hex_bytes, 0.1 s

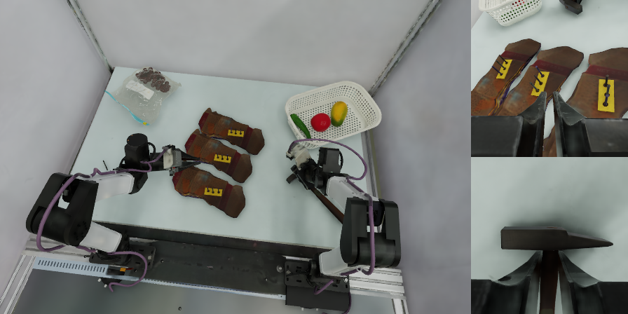R 264 928 401, -30 79 53, 73 -17 67, 20. L -113 820 408, 98 15 16, 11 30 -95, 9. Camera 955, 2 89 46, 100 -2 0

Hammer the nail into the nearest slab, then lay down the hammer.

81A8137FB7F88107FB7CB800800800800800800E73
